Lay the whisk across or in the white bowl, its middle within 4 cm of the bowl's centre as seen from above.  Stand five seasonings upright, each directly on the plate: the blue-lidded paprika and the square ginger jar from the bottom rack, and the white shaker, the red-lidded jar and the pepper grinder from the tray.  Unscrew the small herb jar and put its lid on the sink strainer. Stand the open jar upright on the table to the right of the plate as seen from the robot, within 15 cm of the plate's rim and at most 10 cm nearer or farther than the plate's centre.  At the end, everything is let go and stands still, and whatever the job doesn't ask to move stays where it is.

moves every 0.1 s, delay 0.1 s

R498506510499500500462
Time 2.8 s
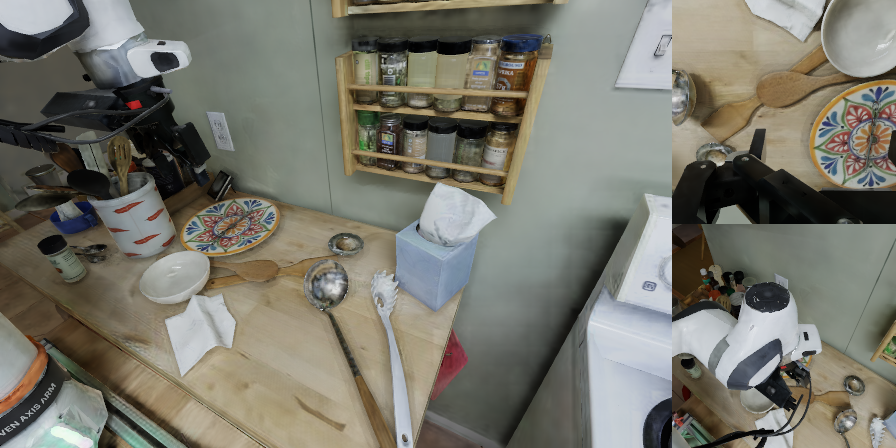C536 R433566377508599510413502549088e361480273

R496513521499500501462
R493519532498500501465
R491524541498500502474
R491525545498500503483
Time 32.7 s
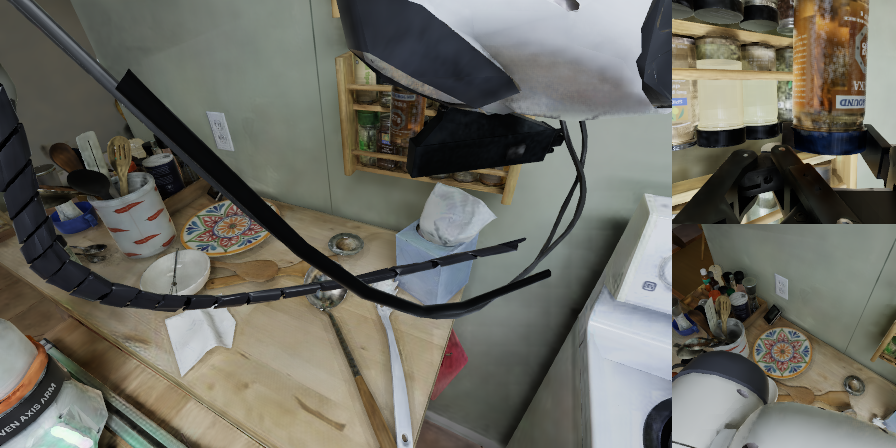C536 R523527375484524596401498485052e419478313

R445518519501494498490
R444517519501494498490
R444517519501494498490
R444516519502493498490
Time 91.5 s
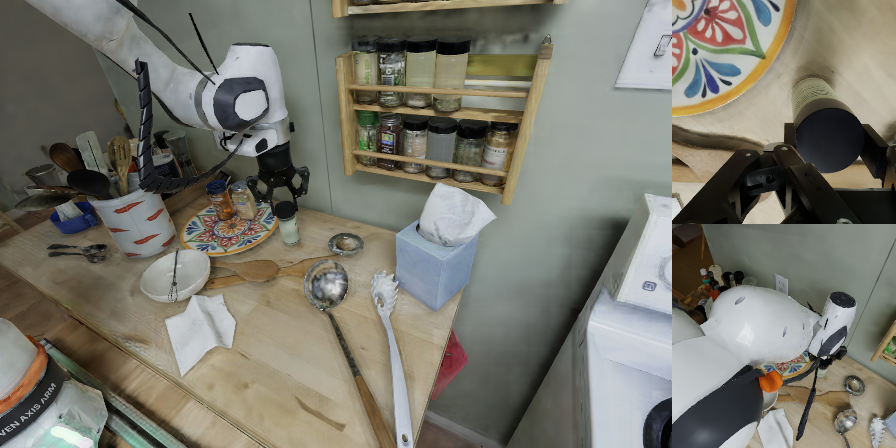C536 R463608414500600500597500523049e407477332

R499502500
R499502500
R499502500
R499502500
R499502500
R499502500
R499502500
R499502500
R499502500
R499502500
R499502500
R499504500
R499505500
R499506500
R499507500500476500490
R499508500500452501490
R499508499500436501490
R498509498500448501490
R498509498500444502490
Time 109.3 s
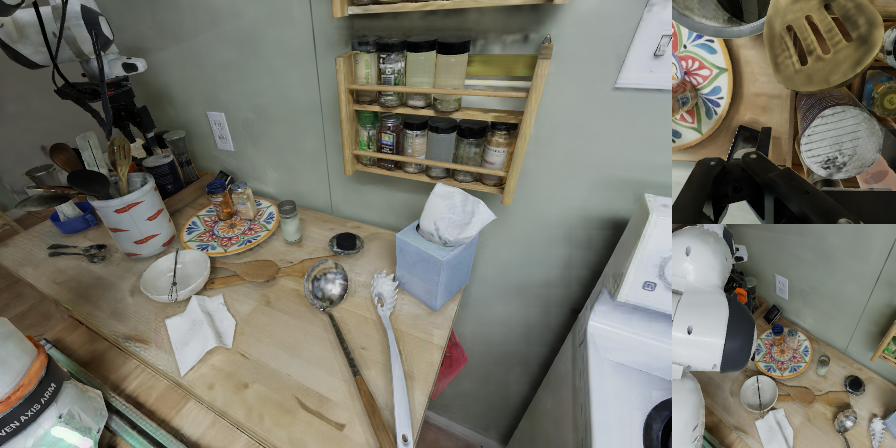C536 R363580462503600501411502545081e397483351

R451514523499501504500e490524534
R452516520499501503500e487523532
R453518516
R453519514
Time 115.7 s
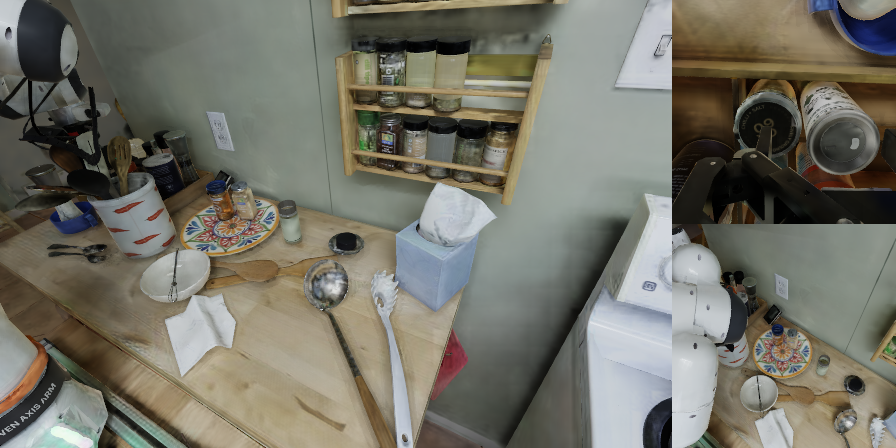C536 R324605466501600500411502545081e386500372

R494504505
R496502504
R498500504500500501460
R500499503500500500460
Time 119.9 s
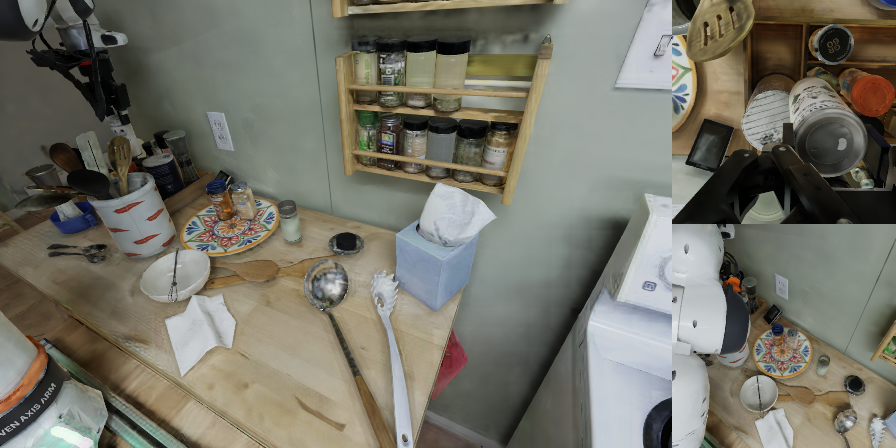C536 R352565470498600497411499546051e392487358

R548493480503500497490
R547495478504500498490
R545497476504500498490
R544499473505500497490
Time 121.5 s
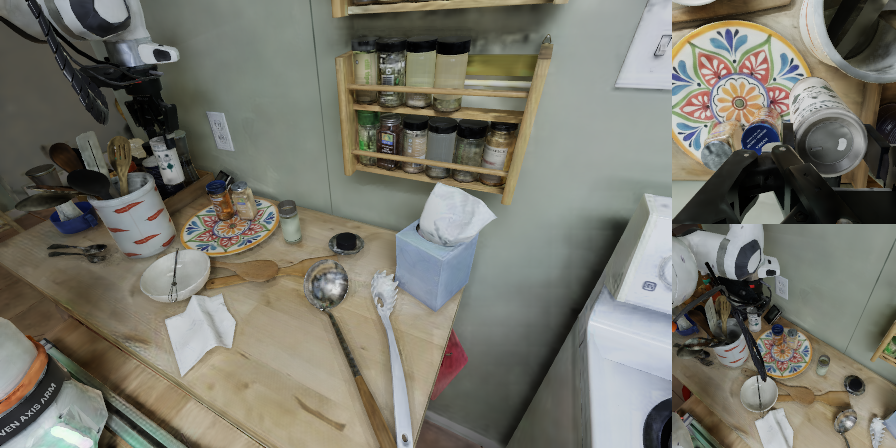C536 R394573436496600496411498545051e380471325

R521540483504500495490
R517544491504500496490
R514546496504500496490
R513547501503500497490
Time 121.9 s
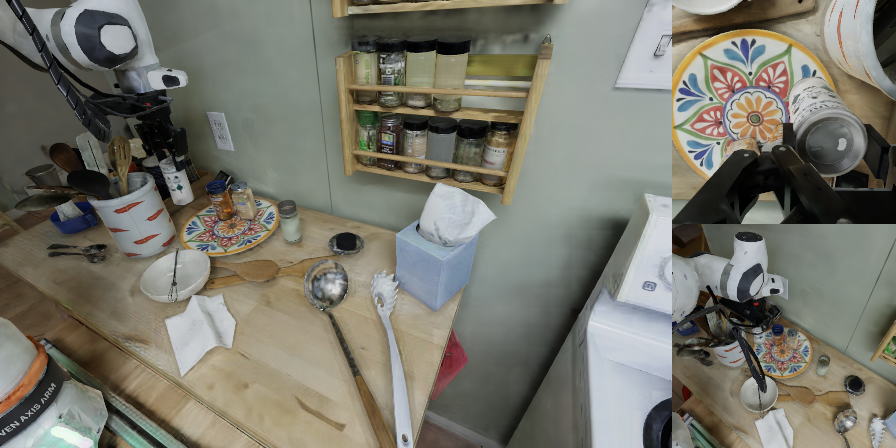C536 R397584430497600497411498546051e379470324

R513544503503499496490
R512536505502500496490
R512529507502501496490
R512523508503501496490
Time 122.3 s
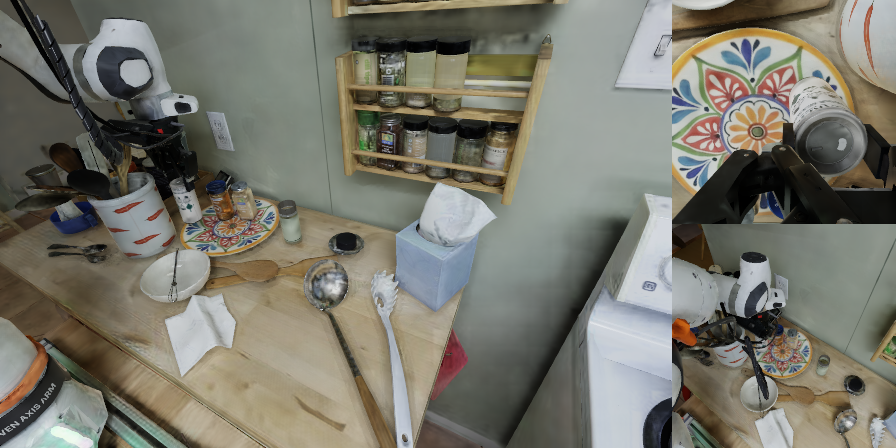C536 R399597428497600497411498545051e384471328

R512519509503501496490
R511516507503500496490
R510513507503500496490
R510511507503501497490
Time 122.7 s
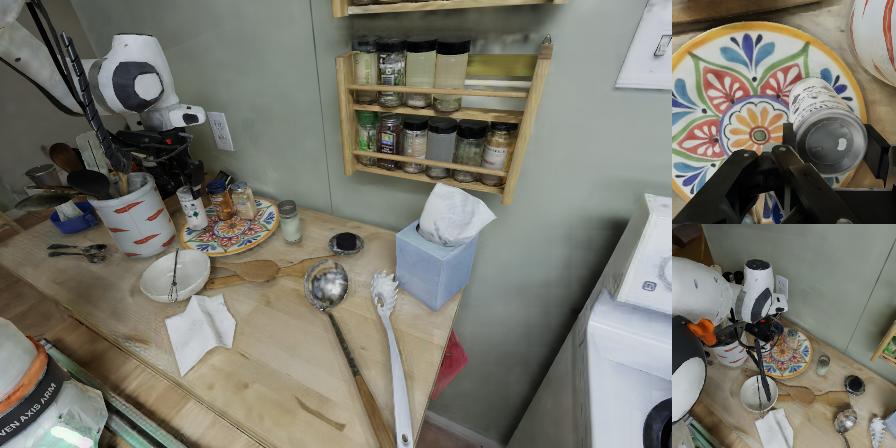C536 R401602429497600497411498545051e389473332

R511509507503501496490
R512509507503501496490
R512509508503501496490
R511507508503501497490
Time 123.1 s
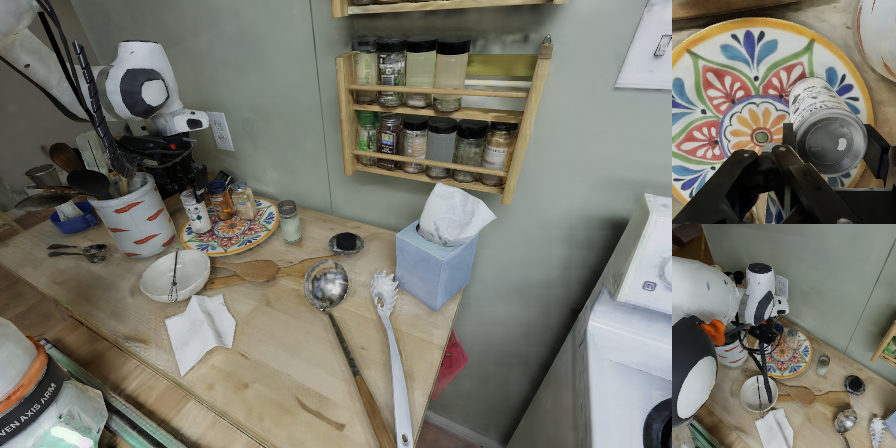C536 R402605429497600497411499545051e391473333

R510505508503501497490
R509502508503500497490
R508502507503500496490
R507502506503500496490
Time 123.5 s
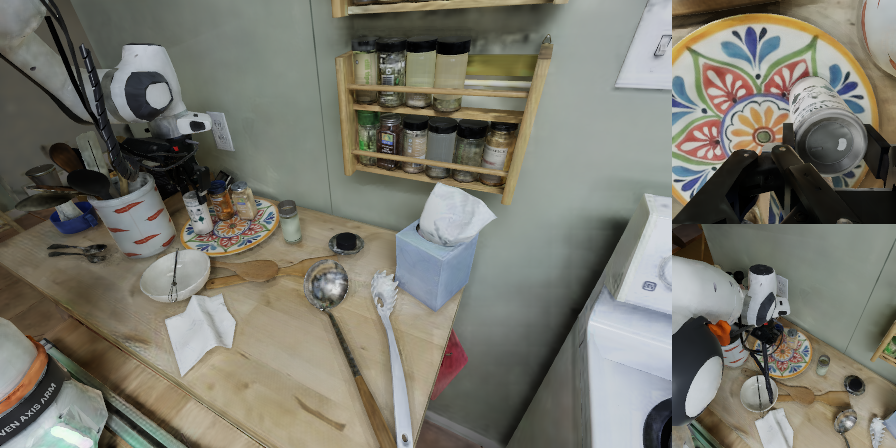C536 R403606430497600497411498545051e392474334

R507502506503500497490
R505501505502501498490
R504501502
R502500501
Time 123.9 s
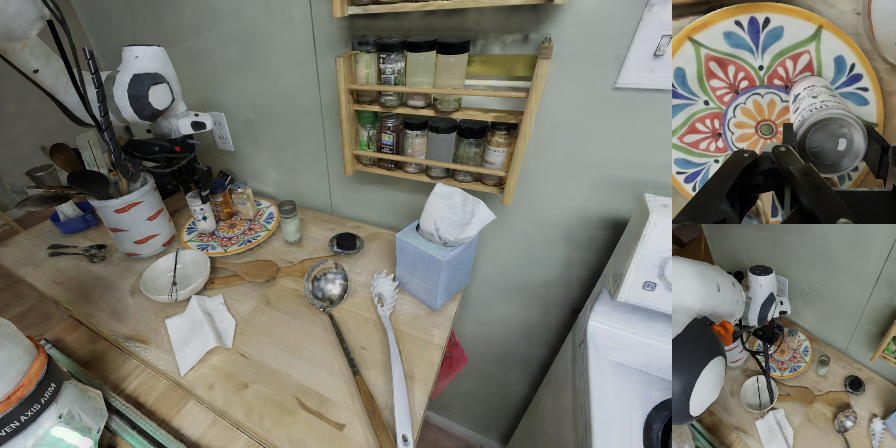C536 R404607431499600499411499545051e393474335

hold
hold
hold
hold
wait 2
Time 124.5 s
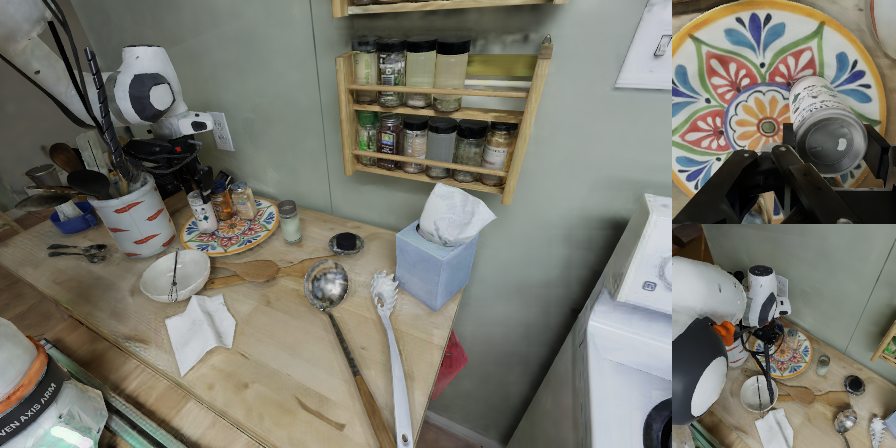C536 R405607432499600500411500546051e393474335

hold
hold
R500499499500500500514
R500499499500500500512
R500499499500500500512
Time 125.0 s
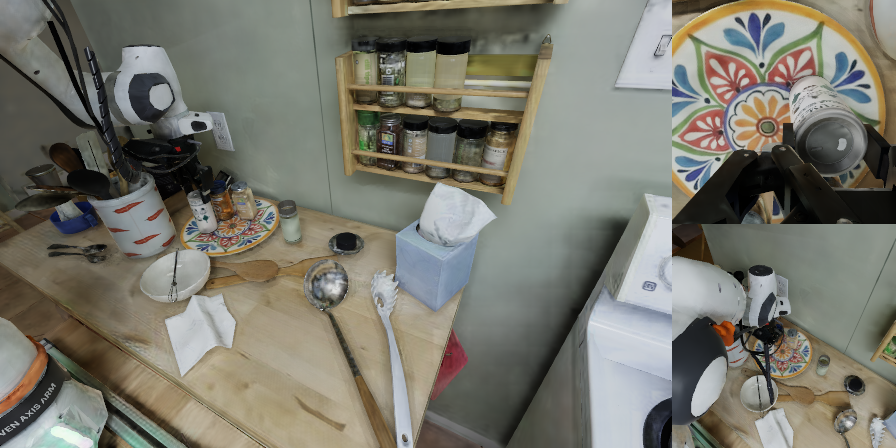C536 R405607432499600500411500546054e393474335

R500499499500500499507
hold
hold
hold
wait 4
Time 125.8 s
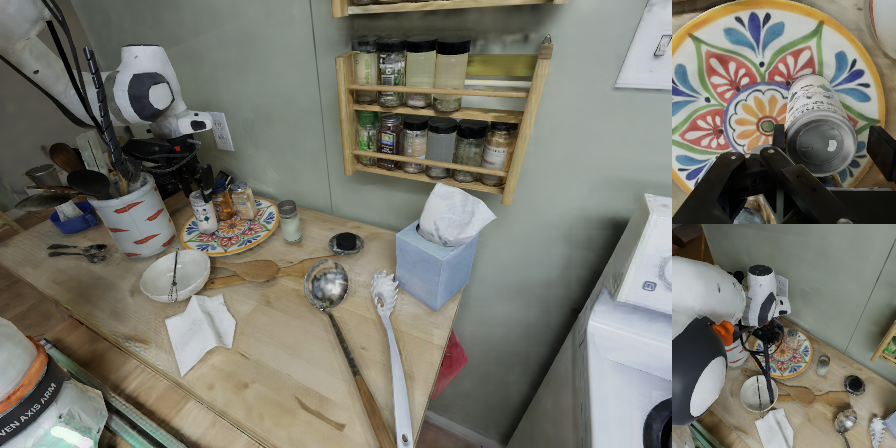C536 R405607432500600500411500546063e393474335

R499488499
R499476499
R495460503500500501525
R491449505499499501525
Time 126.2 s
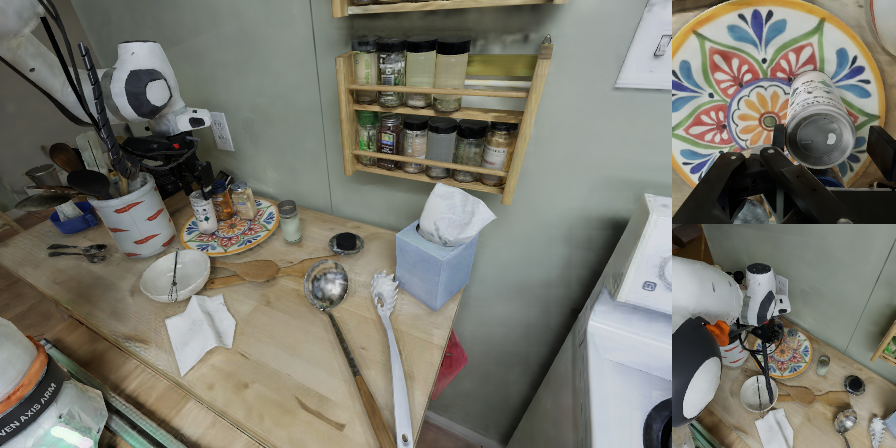C536 R405604432501600501411501546064e391473333

R483451515499499502522
R476459523499498503513
R470471530499498504505
R466480534499500505500
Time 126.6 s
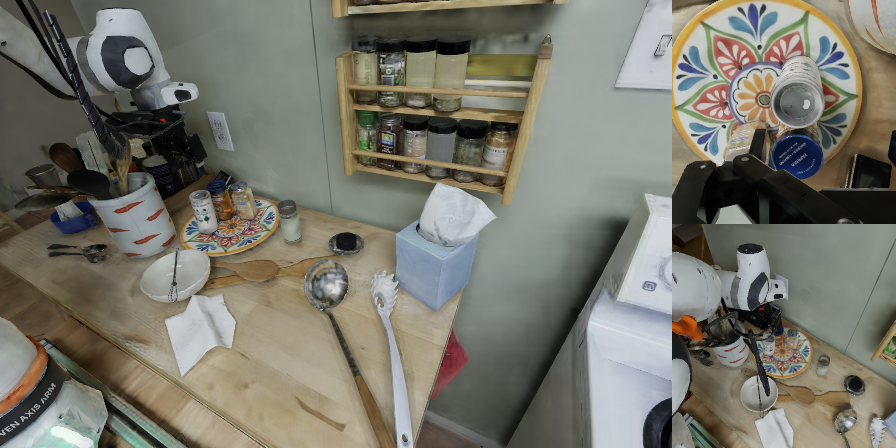C536 R402590436504600502411503545088e385472329

R465486537498500505500
R465490539497500505500
R465493540497500505500
R464495541497500505500
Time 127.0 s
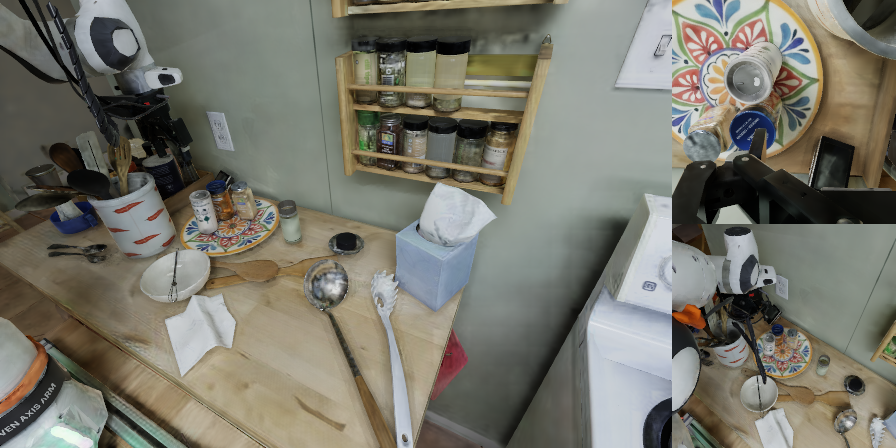C536 R392584445504600503411503545088e387473332

R463497540497500505500
R462498539497500505500
R460500537497500505500
R459501536497500504500
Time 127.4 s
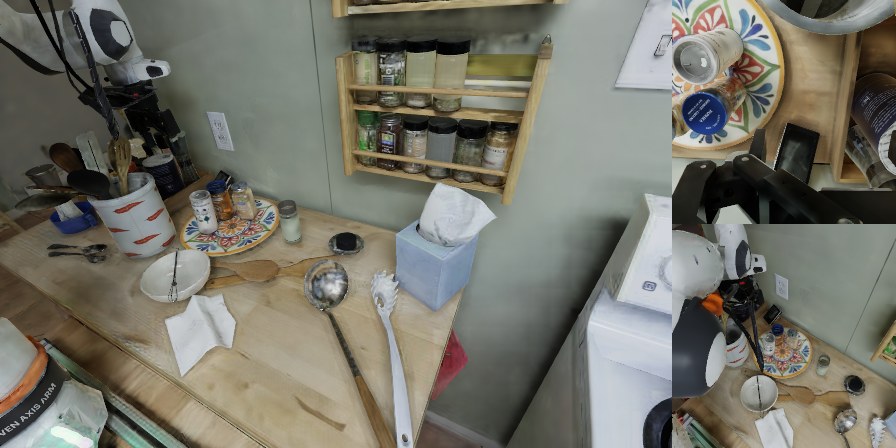C536 R382582454503600503411502545088e391476340

R458504534496500504500
R458506533496500504500
R458508532496500504500
R459509531496501503500e500528542
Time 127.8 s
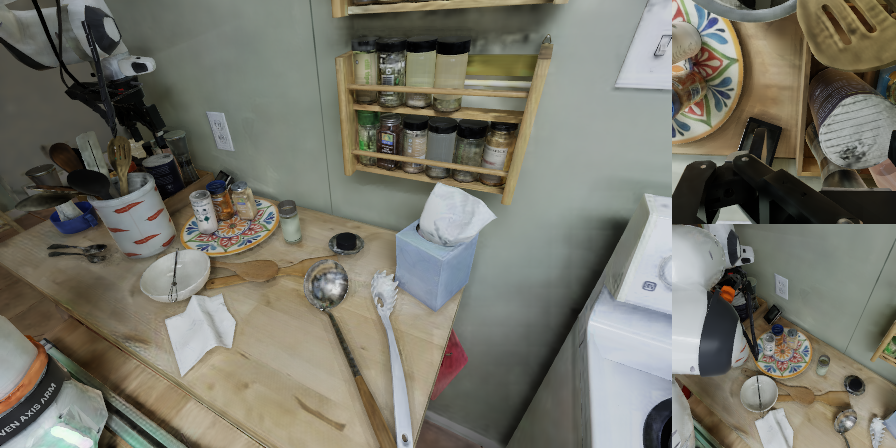C536 R369580463503600503411501545088e393480348

R459512530496501503500e496529541
R459514528496501502500
R459517526496500502500
R459520525496500502500
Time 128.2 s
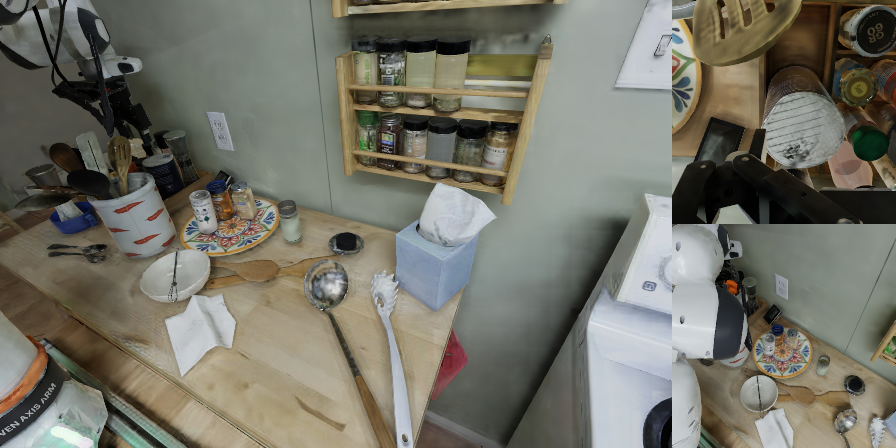C536 R356581469501600503411500545088e391486356

R460523524496500501500
R462525522496500501500
R472523517496501501500
R476523515496501501500
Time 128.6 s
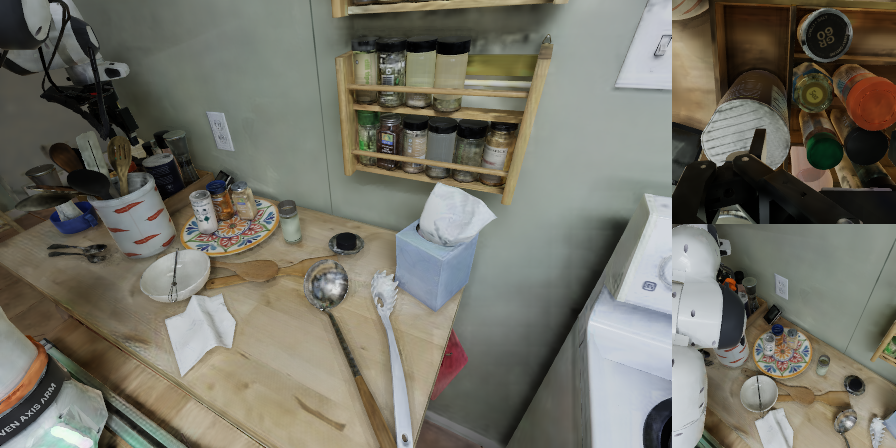C536 R343584474501600503411499545088e388491364

R481521513496501501500
R482520512496500500500
R484519511496500500500
R489517508496500500500
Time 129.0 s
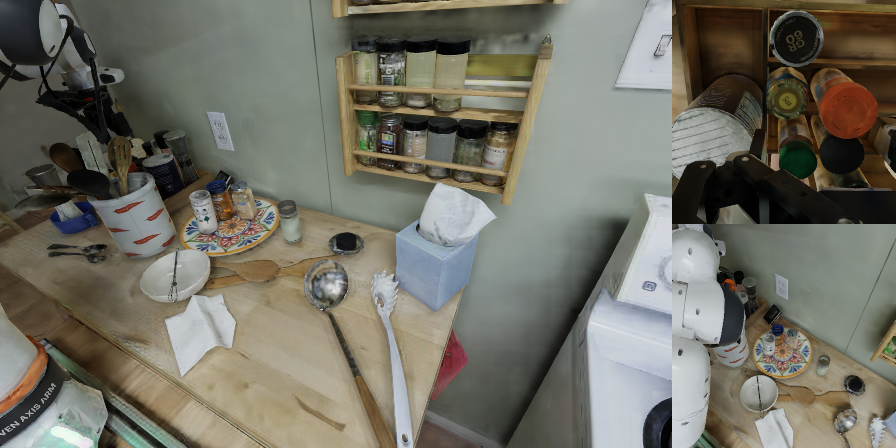C536 R336587477500600503411499545088e386496368

R491516507496500500500
R493516506496500500500
R493516506497500500500
R492516506497500499500
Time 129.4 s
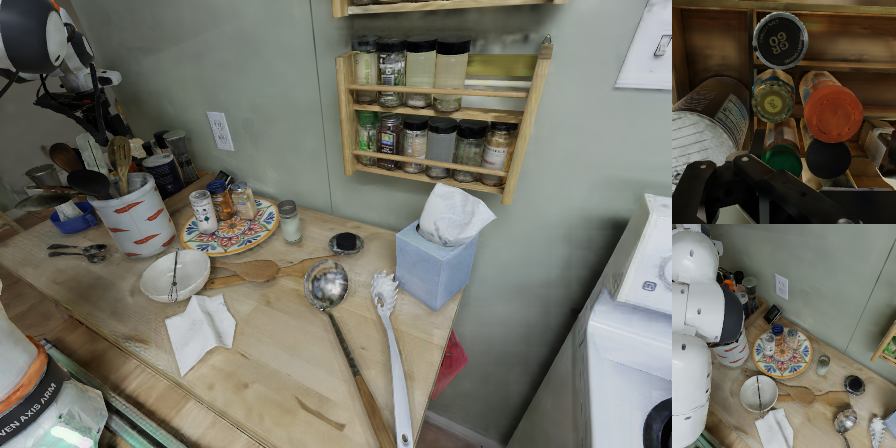C536 R333588479499600503411498545088e384498370

R492516505497500499500
R491517505496501499500
R494516504496501500500
R497515504496500500500
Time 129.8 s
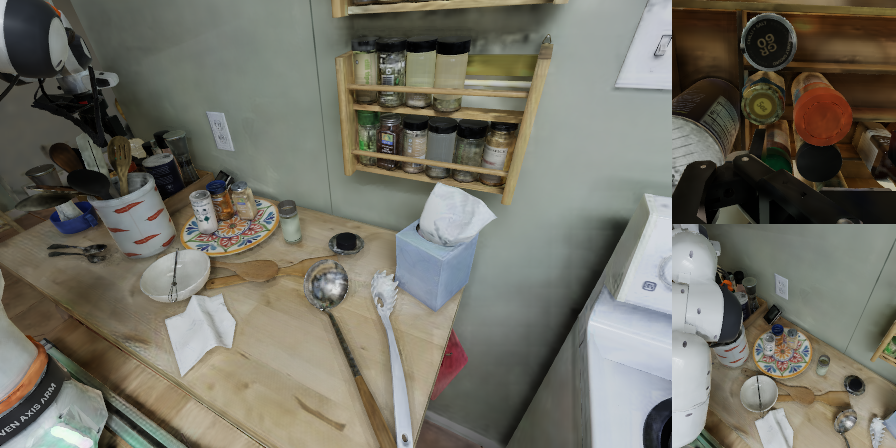C536 R330589479500600503411498545088e383500372

R500514503496500499500
R501513502497500499500
R501513502497500499500
R501513501497500499500
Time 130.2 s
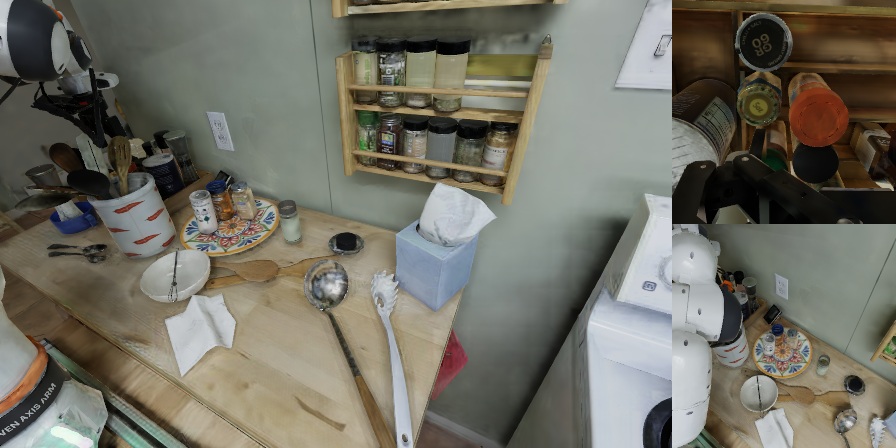C536 R330590480500600503411498545088e382501373

R500511501497500500500
R500508502
R500503502
R500500501
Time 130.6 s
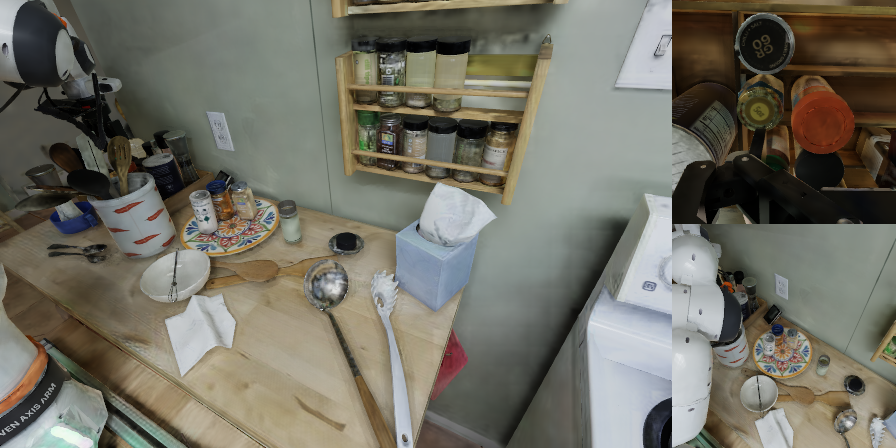C536 R330593480500600500411500546088e382503374

R500498500
R500498499
R500498498
R500499498
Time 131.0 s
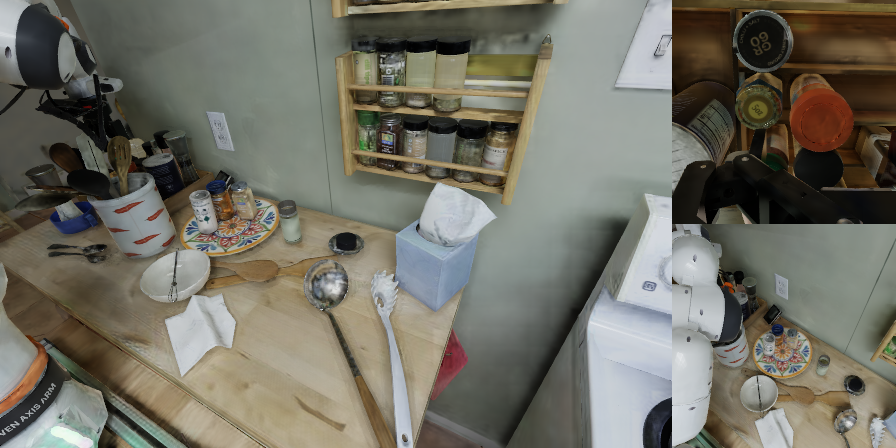C536 R330593481500600500411500546088e381504375

R500499498
R500499498
R500499498
R500499498
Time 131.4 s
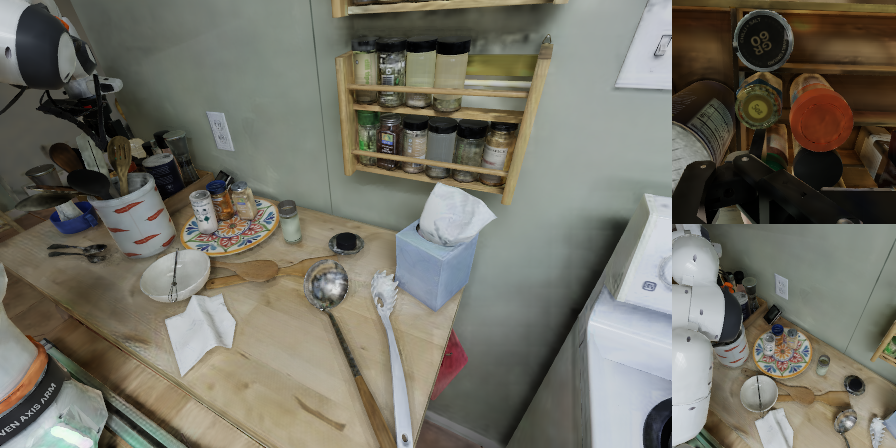C536 R330593481500600500411500545088e381504375

R500499498
R500499498
R500499498
R500499498
R500499498
R500499498
R501499498
R501499498
R501500498
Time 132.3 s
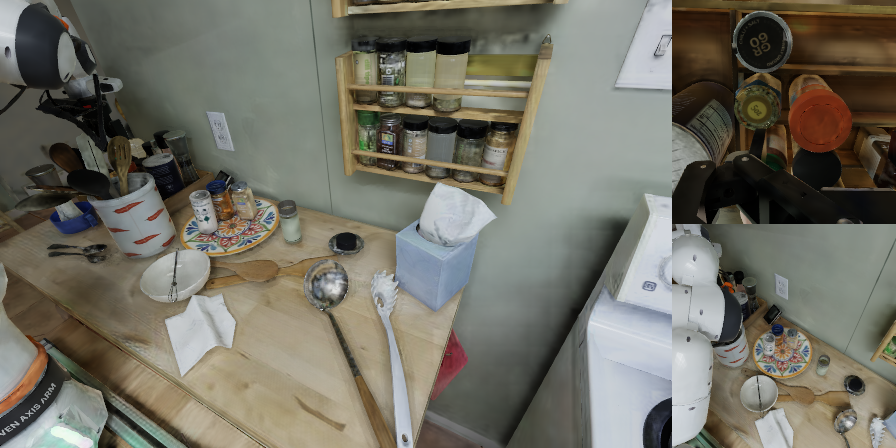C536 R330593481500600500411500546088e381504375

R501501498
R501501498
hold
hold
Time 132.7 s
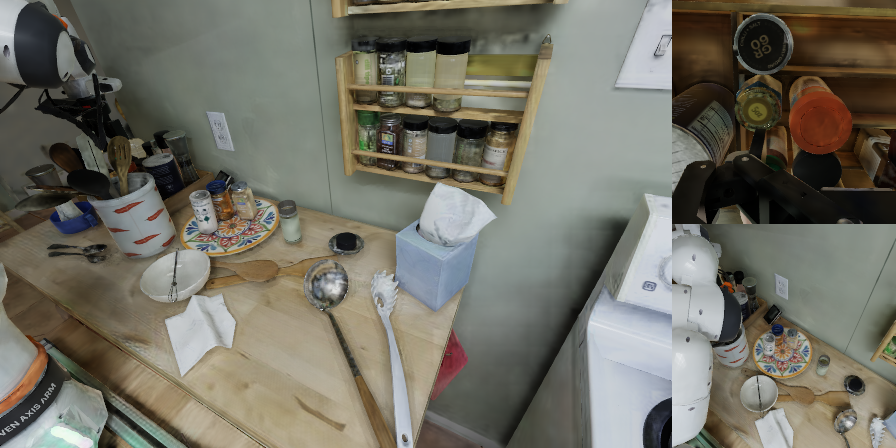C536 R330593480500600500411500545088e381503374

hold
hold
hold
hold
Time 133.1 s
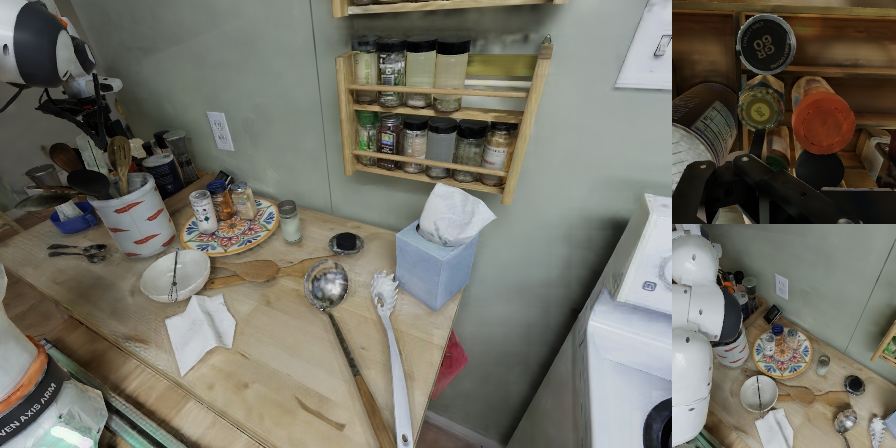C536 R330593480500600500411500545088e382503374

hold
R499506503
R499511505
R499518506
R499523507
R497520508
R496521508
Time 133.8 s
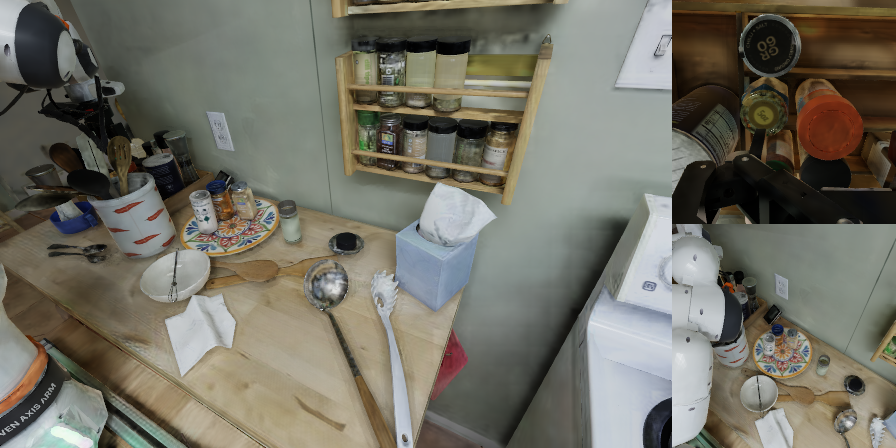C536 R331596479500600499411501546088e382503375

R496520508
R496519508
R496516508
R497515509
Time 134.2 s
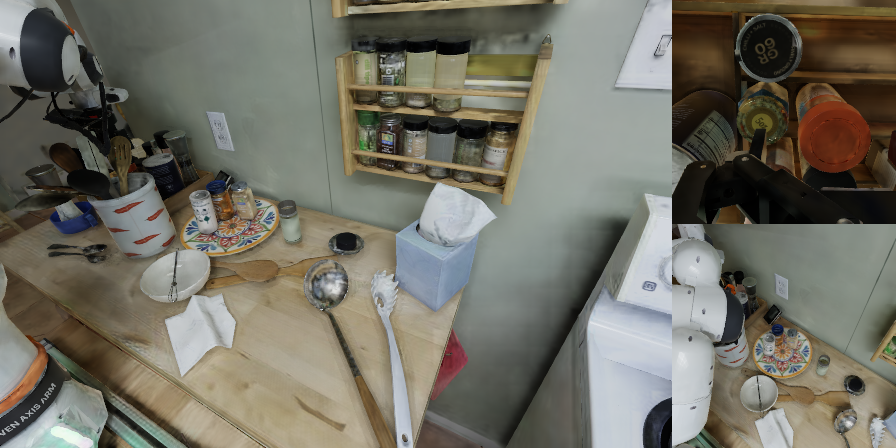C536 R331600479499600498411500546088e382505375

R497515509
R497516509
R497517509
R496515509
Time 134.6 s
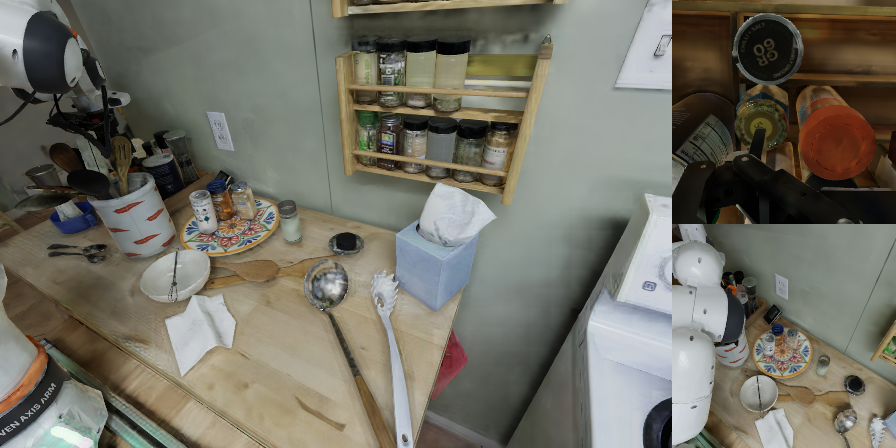C536 R331602479499600498411500546088e382506376

R497512509
R497509509502499498500
R497507509502499498500
R497507509503499498500
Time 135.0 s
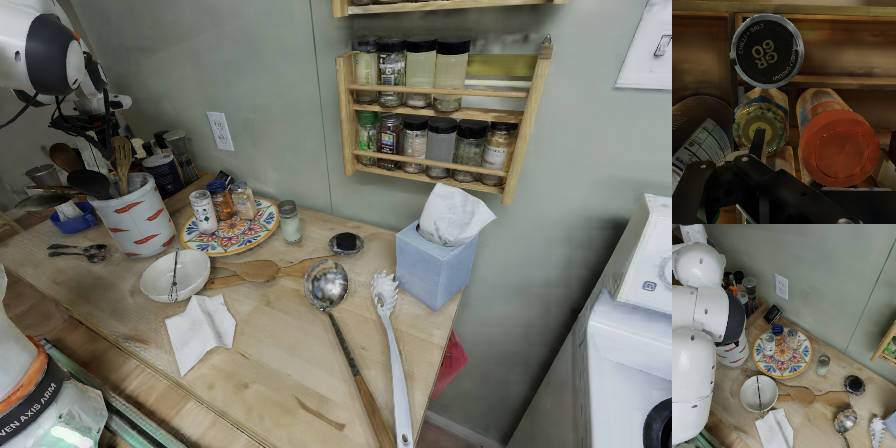C536 R331604479498600498411500546088e382506376

R497507509503499498500
R497506509
R498505507501501499460
R498502506501501500460
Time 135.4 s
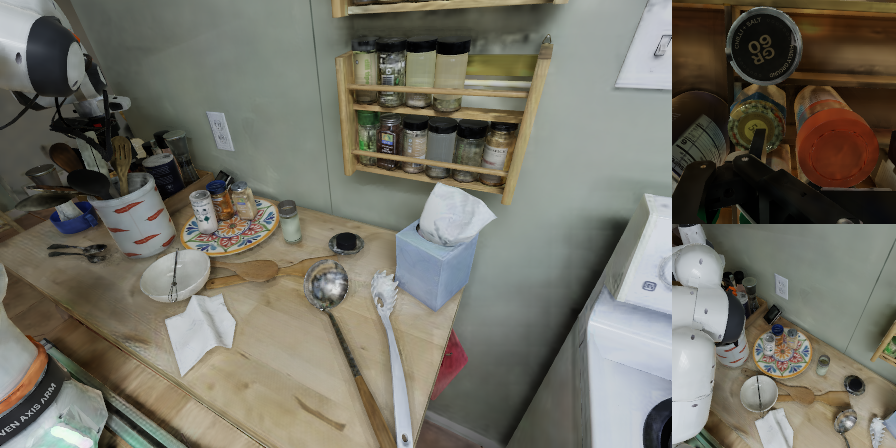C536 R330605480500600499410500544087e382507377

R499500505500501500460
R500499503500501500460
R500498501500501500460
R501499499500501500460
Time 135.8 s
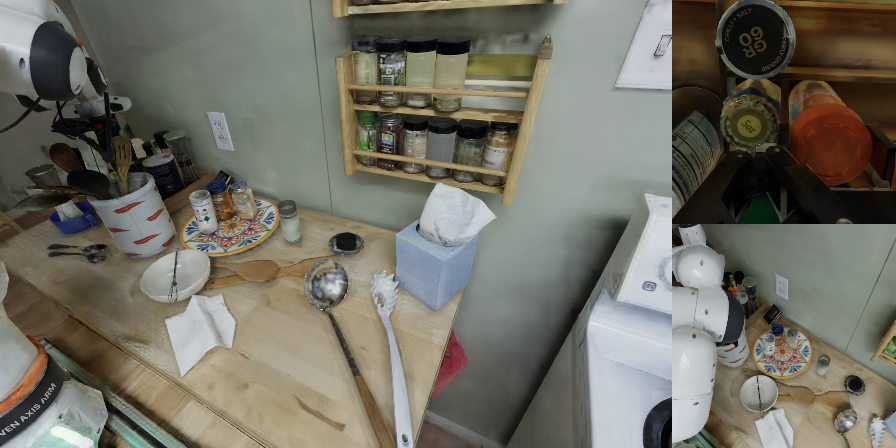C536 R330606482500600500411500545057e381508378

R501499498499500500460
R501499498499500500460
R501499498499500500460
R501499498
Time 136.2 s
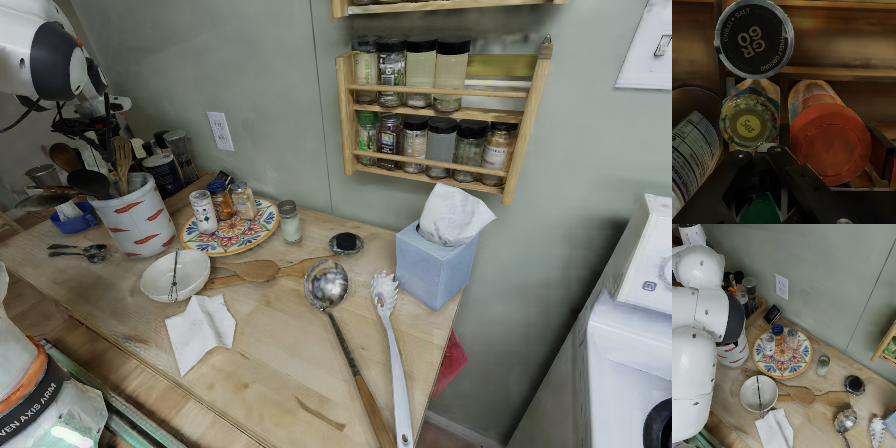C536 R330606482500600500411500545056e381508378

R501499498
R501499498
hold
hold
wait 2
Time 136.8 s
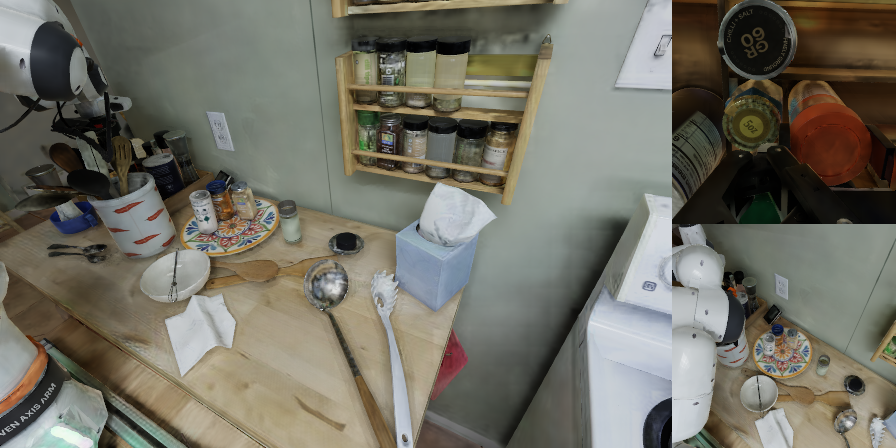C536 R330606481500600500411500545056e381508378

hold
R499486500
R499472500
R498455499
R498442499
R499434497
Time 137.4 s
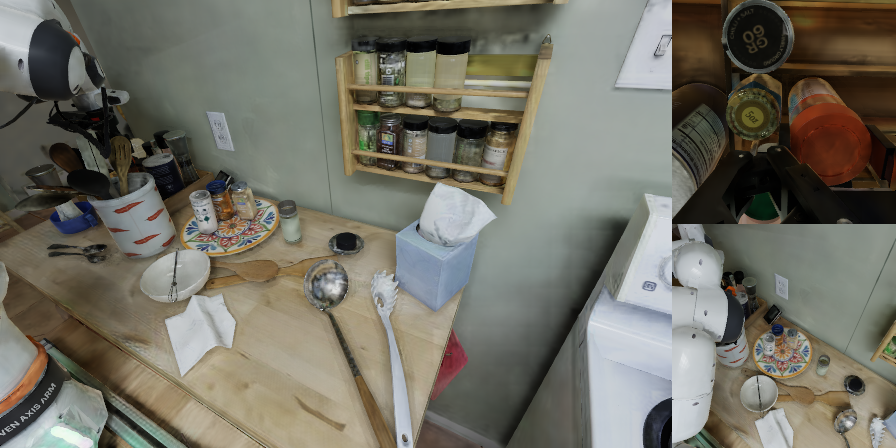C536 R330600482501600499411501546056e381507377

R500432496
R502434494
R503436493
R513447489
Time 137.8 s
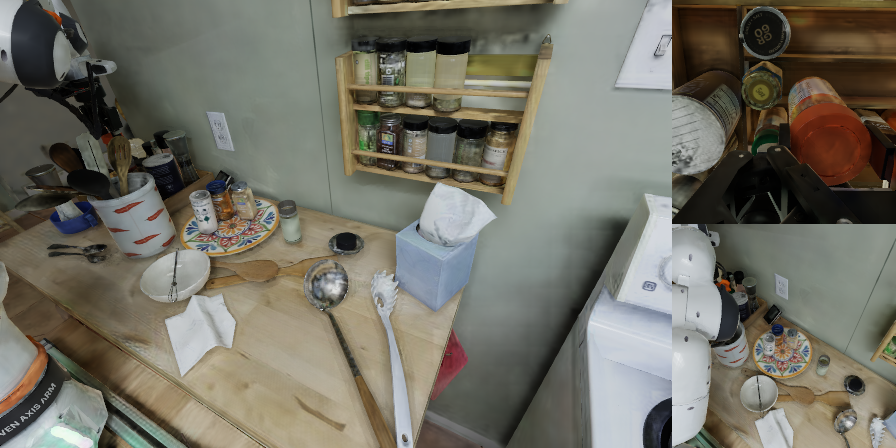C536 R331580482501600500412501547056e380502374

R521456485
R531470480
R539480476
R543488472e517463463
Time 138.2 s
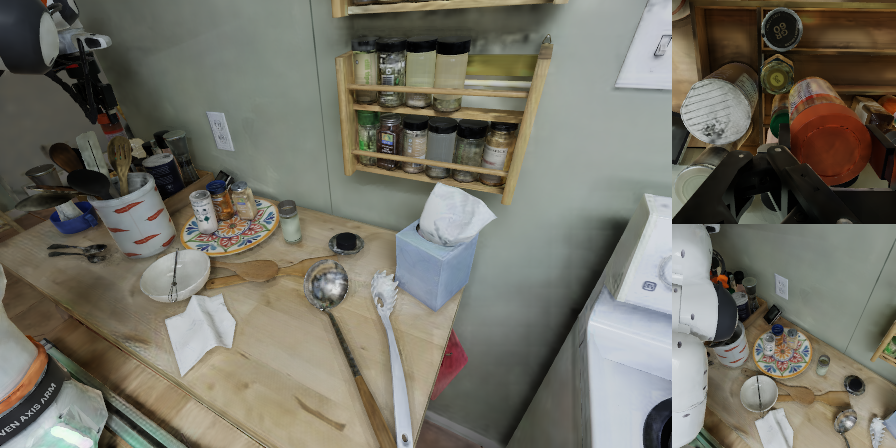C536 R336567481500600500412500547056e382497370

R544491469e514462460
R544493469501496499490
R544494469502496499490
R545496468502495499490
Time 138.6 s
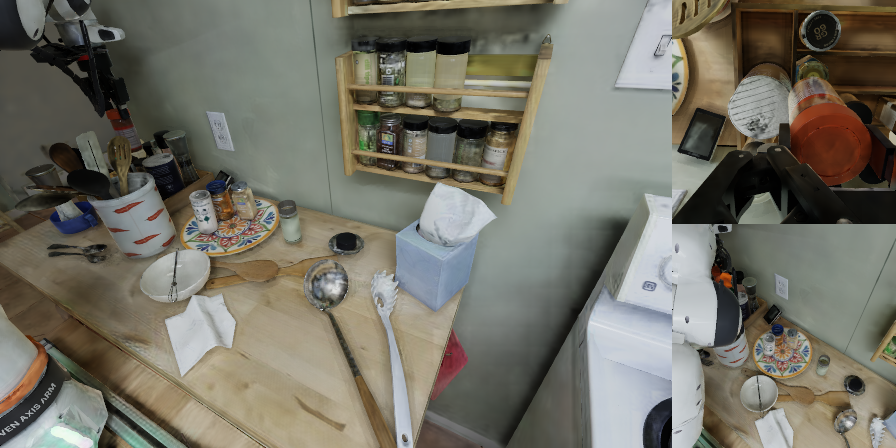C536 R349563475500600498411501546056e386490363

R546498468502494500490
R546500468502493500490
R545501468502493500490
R544502467503492499490
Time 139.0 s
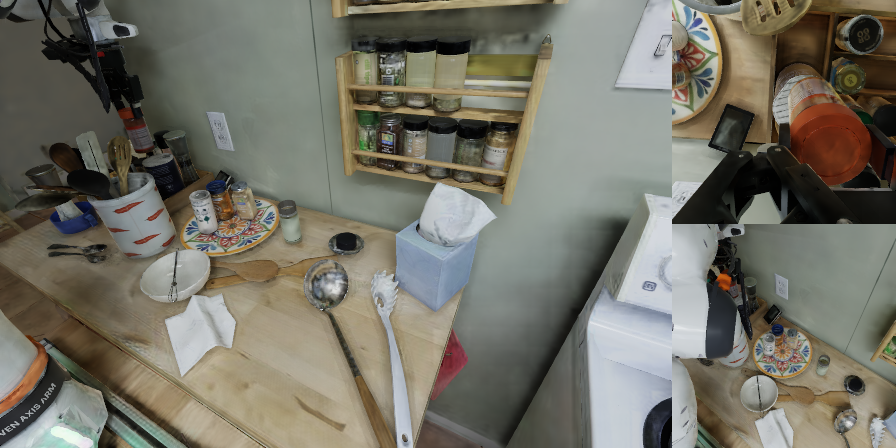C536 R362562468499600498409500541056e389483354

R542503467503491499490
R541504465503491499490
R541504464503491499490
R540505462503491499490
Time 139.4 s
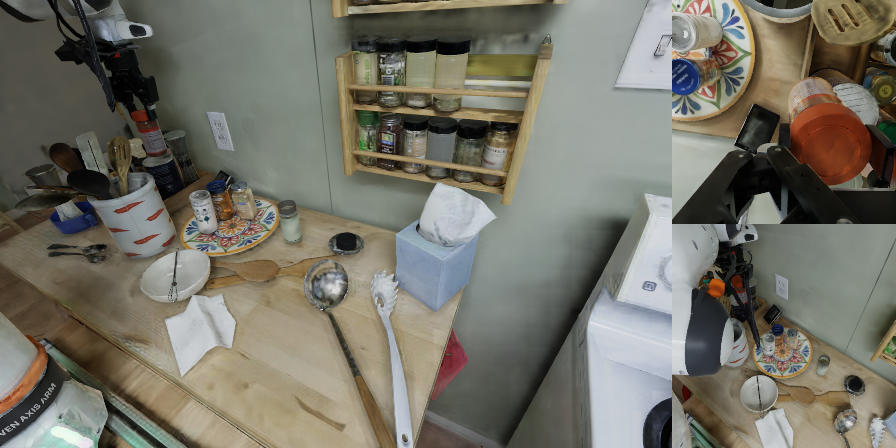C536 R374562461499600498406500533056e390478345

R540506460503491499490
R538506458503491499490
R536507457503491499490
R534507455503491499490
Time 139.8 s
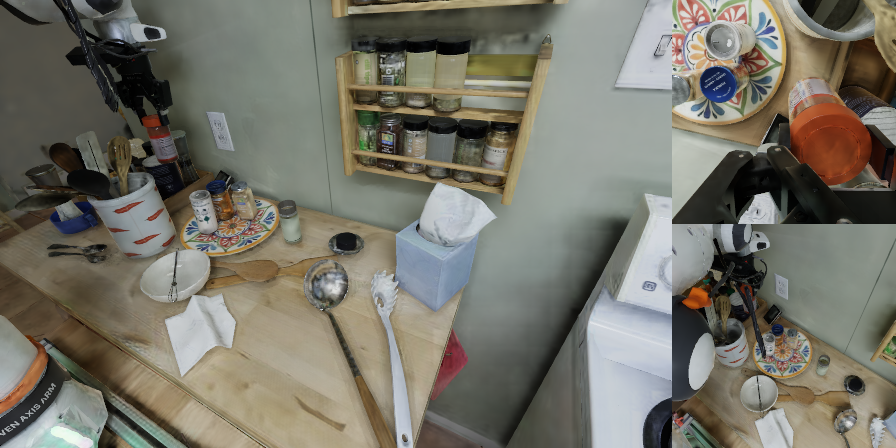C536 R385564452499600497403500524056e387474336

R533507454504491499490
R532507454504491499490
R532508453504491498490
R532508453504492498490
